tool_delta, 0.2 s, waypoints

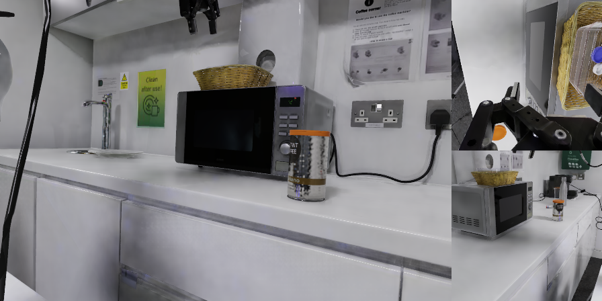R -73 -279 815, 18 95 26, 53 -31 79, 88. Camera 116, 0 5 100, 100 -5 0

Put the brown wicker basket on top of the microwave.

R502505497500501499499
